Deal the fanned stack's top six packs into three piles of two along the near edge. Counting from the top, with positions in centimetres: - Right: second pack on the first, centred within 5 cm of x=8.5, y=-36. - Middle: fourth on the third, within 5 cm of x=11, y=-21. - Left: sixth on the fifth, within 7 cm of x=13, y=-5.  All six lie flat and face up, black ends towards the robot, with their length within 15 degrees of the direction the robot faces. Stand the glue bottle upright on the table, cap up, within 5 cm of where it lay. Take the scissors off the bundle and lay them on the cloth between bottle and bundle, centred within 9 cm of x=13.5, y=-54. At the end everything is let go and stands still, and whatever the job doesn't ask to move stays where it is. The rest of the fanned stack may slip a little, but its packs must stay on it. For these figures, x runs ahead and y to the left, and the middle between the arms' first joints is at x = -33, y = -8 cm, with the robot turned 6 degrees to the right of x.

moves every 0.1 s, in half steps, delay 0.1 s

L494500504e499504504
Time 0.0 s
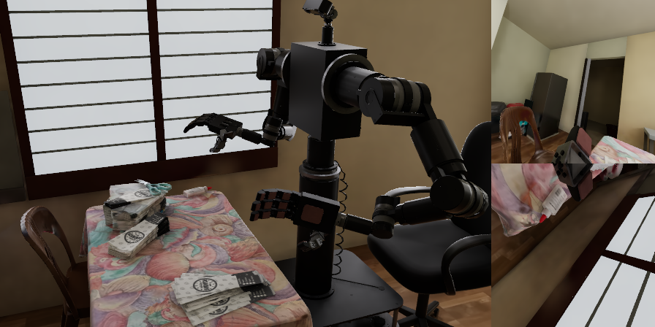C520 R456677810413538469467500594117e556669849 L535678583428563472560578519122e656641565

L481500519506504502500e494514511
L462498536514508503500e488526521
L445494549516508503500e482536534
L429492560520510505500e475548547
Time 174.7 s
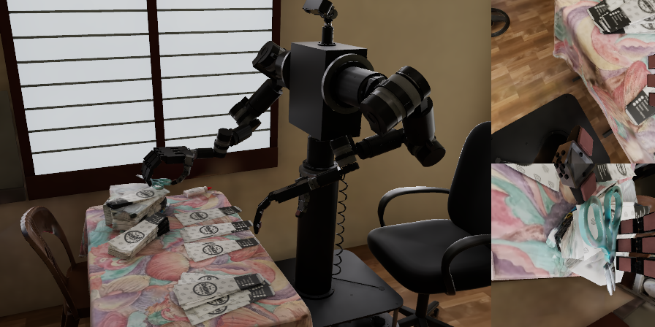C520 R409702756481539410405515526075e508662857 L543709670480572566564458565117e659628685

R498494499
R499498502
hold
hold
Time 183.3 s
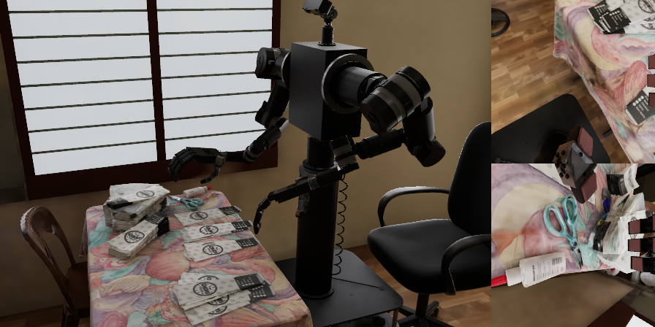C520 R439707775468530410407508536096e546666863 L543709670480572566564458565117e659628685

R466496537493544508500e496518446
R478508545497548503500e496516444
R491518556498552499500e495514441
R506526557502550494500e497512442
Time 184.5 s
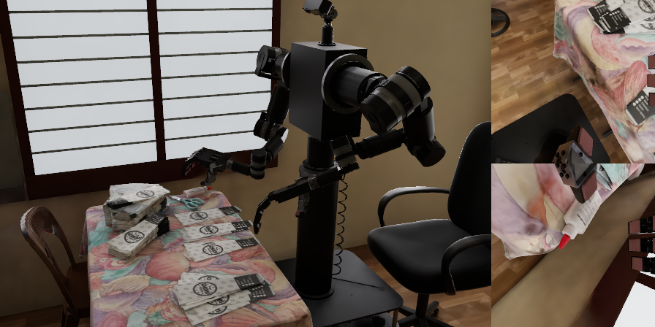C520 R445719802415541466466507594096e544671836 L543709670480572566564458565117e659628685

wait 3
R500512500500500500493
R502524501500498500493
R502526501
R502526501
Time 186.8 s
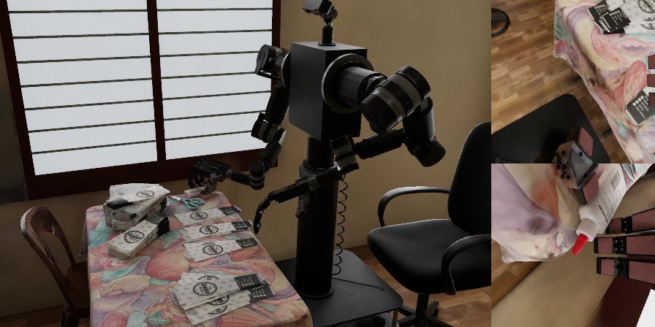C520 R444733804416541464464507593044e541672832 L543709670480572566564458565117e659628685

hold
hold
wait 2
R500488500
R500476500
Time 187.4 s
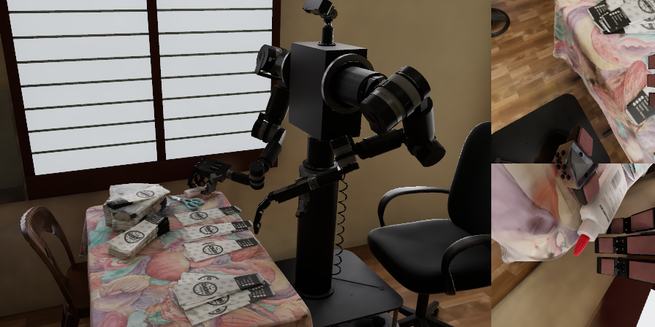C520 R444732804416541464464507593044e541672833 L543709670480572566564458565117e659628685

R500472500
R500476500
R499488502
hold
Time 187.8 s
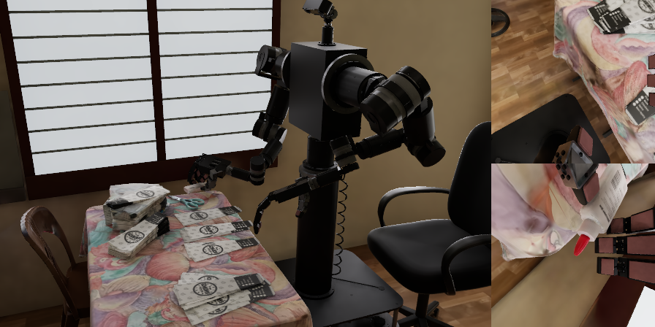C520 R444727804416541464464508593044e542672836 L543709670480572566564458565117e659628685

hold
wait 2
R504492501510498489500
R509484503519498477500
R508482501519498477500
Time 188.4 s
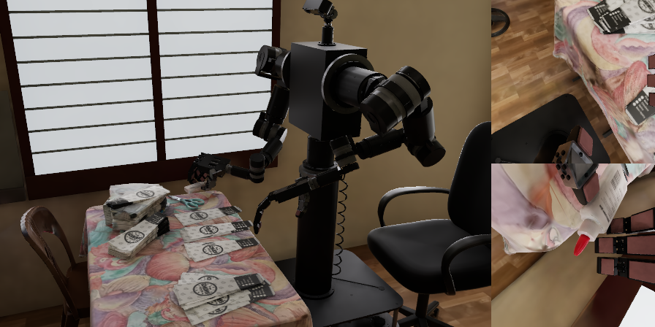C520 R445726805421551467464503593044e543671837 L543709670480572566564458565117e659628685

R506482500519498475500
R506482500519498475500
R505480498519498477500
R503480497519498475500
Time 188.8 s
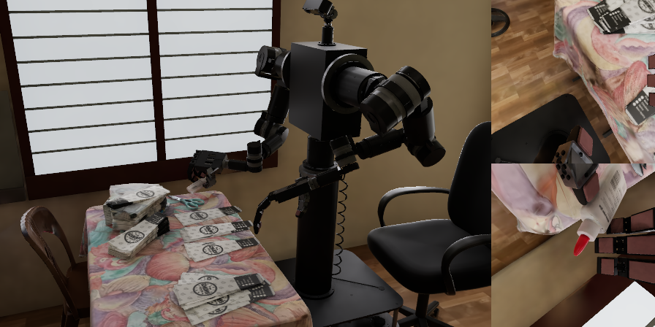C520 R447722805433571476462495592044e544671838 L543709670480572566564458565117e659628685

R502482494519498475500
R502484494519498477500
R500486494517498476500
R499486491519498475500
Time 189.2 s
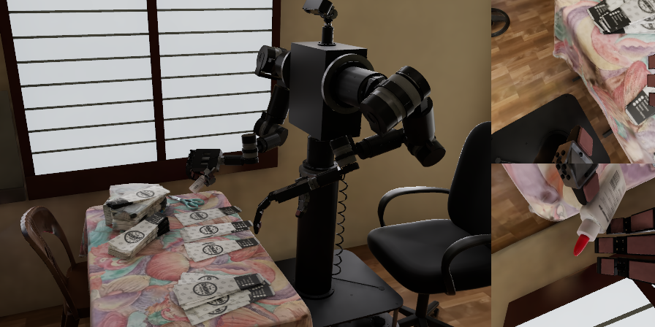C520 R448718805449585488458488590044e542671833 L543709670480572566564458565117e659628685

R499486491519498477500
R498490489519498477500
R497492490519498475500
R498492489519498475500
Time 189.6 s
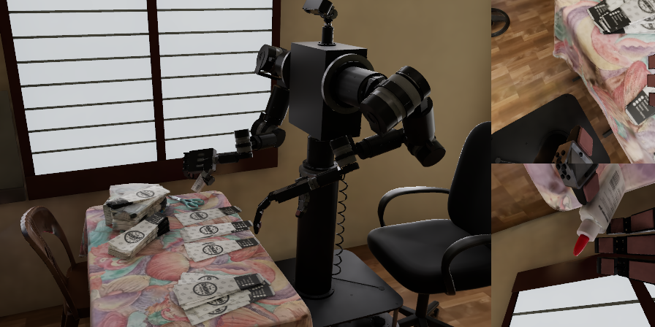C520 R448716803467594502454482587044e537671826 L543709670480572566564458565117e659628685

R496492488519498475500
R494494487519498475500
R494496487519498475500
R496498486521498476500
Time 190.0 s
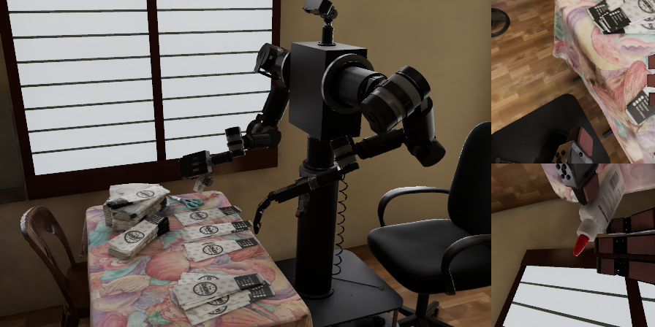C520 R447715801486597517448478583044e530669817 L543709670480572566564458565117e659628685

R496500486521498476500
R494500487519498477500
R494502487516500478500
R497502490511500487500
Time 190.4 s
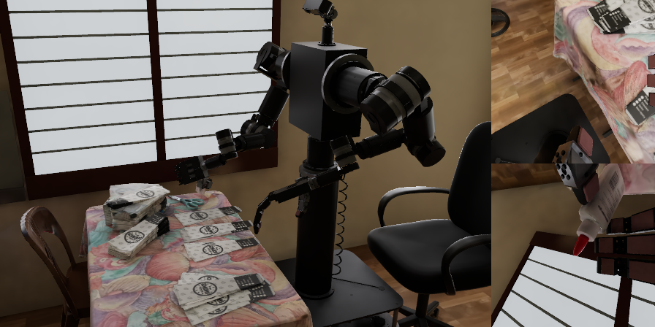C520 R446715799503595532443475578044e523665808 L543709670480572566564458565117e659628685

R496500492510498489500
R498502493512498485500
R496502492511500487500
R498502493508500490500
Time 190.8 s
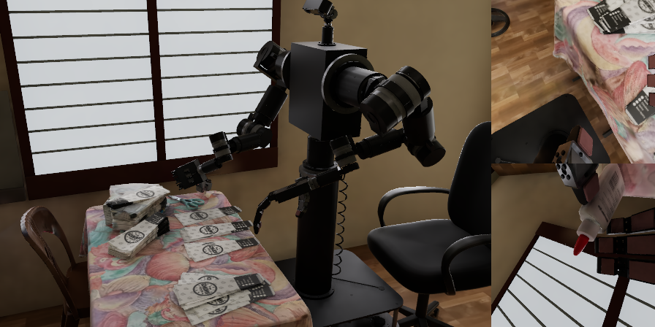C520 R446716798512591540440475576044e519663803 L543709670480572566564458565117e659628685

R499504496504498495500
R498504499
R500504500
R500504500
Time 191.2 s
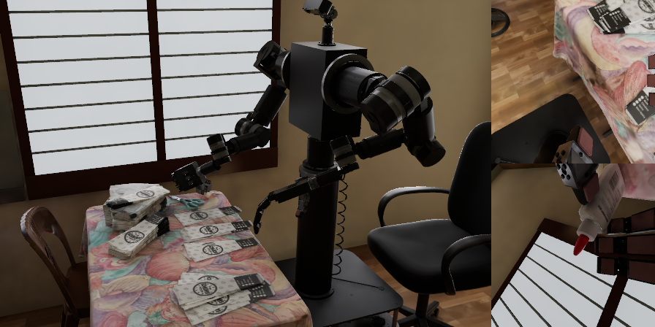C520 R446716797514590541439475575044e517662801 L543709670480572566564458565117e659628685

R500504500
R500506500
R500506500
R500504500
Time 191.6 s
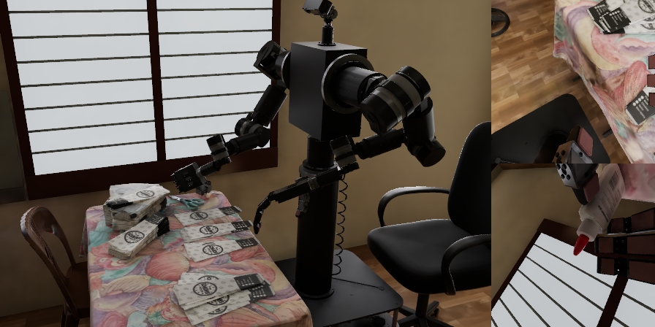C520 R446718797514590542439475575044e517662801 L543709670480572566564458565117e659628685

R501504498e489498502
R499504497e489498502
R497502501
R500504500
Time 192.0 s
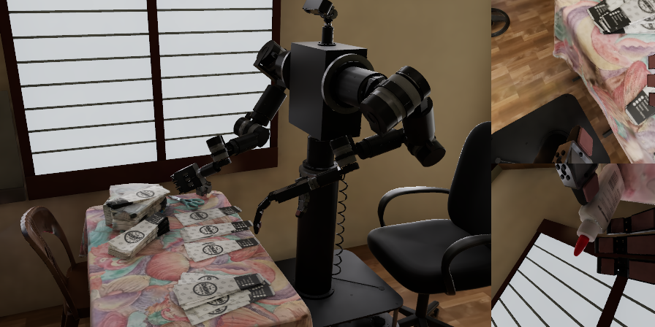C520 R446718797514590542439475575044e516662801 L543709670480572566564458565117e659628685

hold
hold
hold
hold
R500502500500502500520
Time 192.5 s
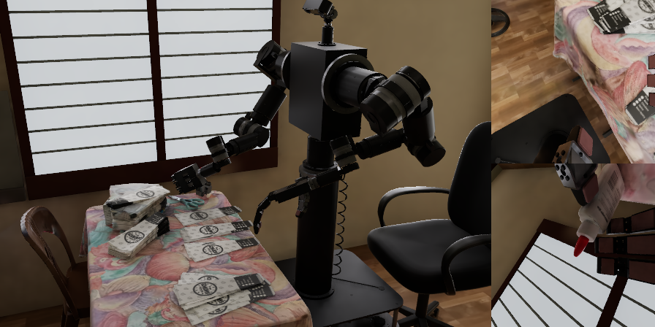C520 R446719797514590542439475575044e516661801 L543709670480572566564458565117e659628685

R500502500500502500520
R503500497500500500518
R506500494500500500512
R507498492500500500516
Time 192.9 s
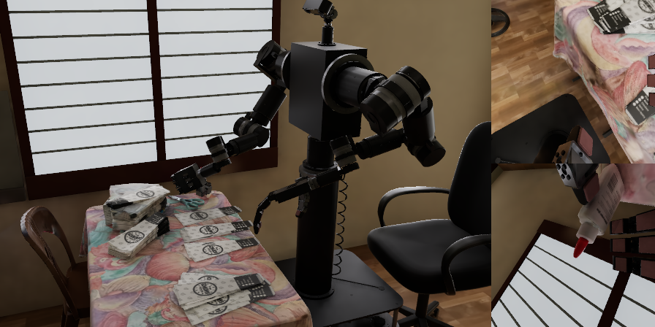C520 R446719797514590541439475575074e516661801 L543709670480572566564458565117e659628685

R507496492500500500512
R504486495500500500513
R503476499500500500509
R503474499
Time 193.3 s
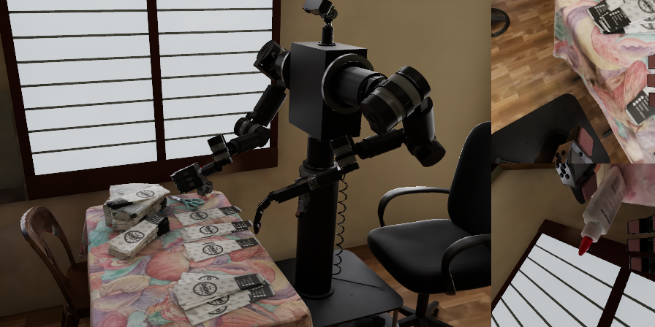C520 R447716795514590541439475575098e517661800 L543709670480572566564458565117e659628685

R503476499
R501474498
R500480500e490500505
R500480500500502500506e487500506
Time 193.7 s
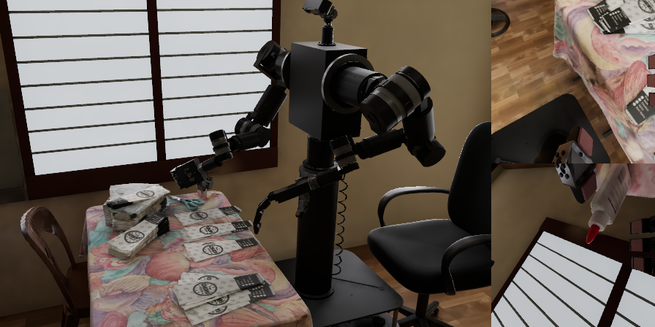C520 R448711795514590541439475575098e517662801 L543709670480572566564458565117e659628685

R498474499502500501506
R497472497
R497474497
R498474499
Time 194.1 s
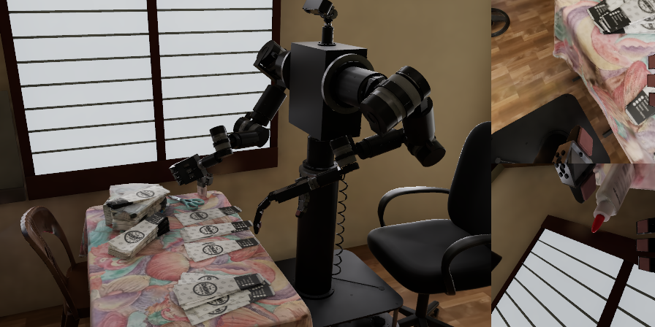C520 R447705794514590542438474575103e516662801 L543709670480572566564458565117e659628685

R498476499
R499476497498502499507
R497474497500502500507
R497472497
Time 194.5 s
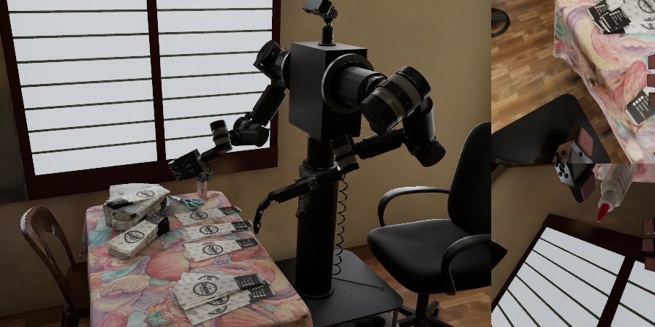C520 R447700794514590542439475575109e515661801 L543709670480572566564458565117e659628685

R499472497
R499474497
R497476497e484496503
R497476497498500499507e484496505
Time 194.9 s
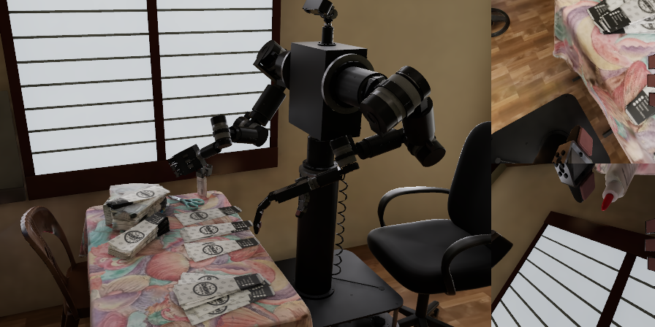C520 R447694794514590542439475575110e514661800 L543709670480572566564458565117e659628685

R496472499500500500507
R498472499
R497472497
R497474497
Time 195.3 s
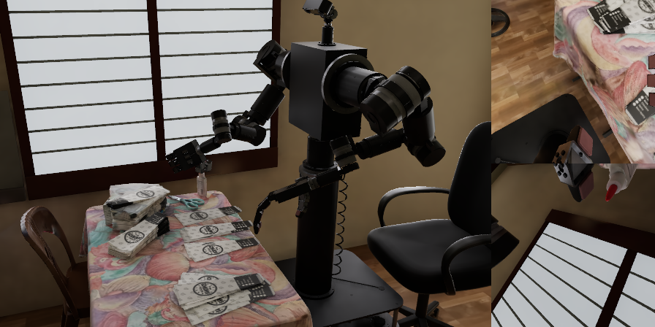C520 R446688793514590542439475575117e512660800 L543709670480572566564458565117e659628685

R499476497
R498486499
hold
hold
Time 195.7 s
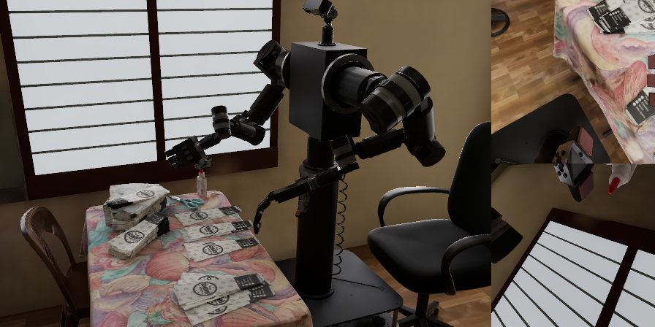C520 R446684793514590542439475575117e511659800 L543709670480572566564458565117e659628685

hold
hold
hold
hold
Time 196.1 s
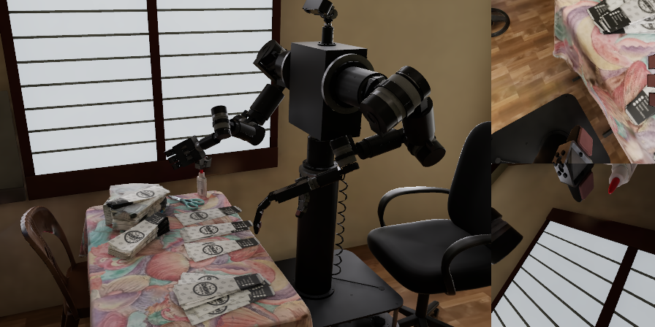C520 R446684793514590542439475575117e511659799 L543709670480572566564458565117e659628685

hold
hold
hold
hold
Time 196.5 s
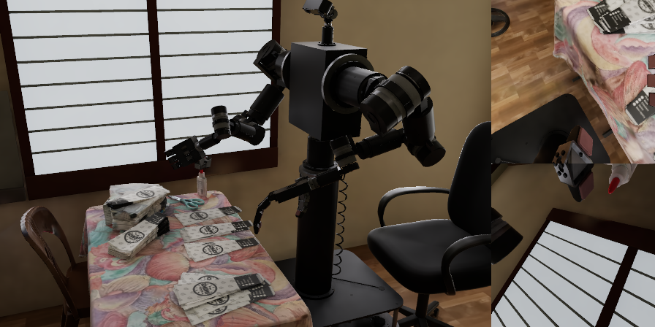C520 R446684793514590542439475575117e511659799 L543709670480572566564458565117e659628685

hold
hold
hold
